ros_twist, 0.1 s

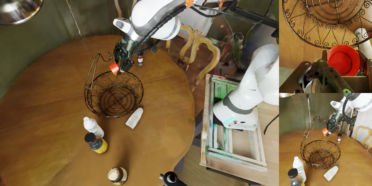R 595 78 260, 39 39 -84, -70 72 1, 54. Camera 363 465 732, 16 -52 -84, -95 -30 0

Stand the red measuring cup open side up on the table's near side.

twist: {linear: {x: -0.009, y: -0.019, z: 0.014}, angular: {x: -0.09, y: 0.11, z: -0.01}}
gripper: {position: 0.013}
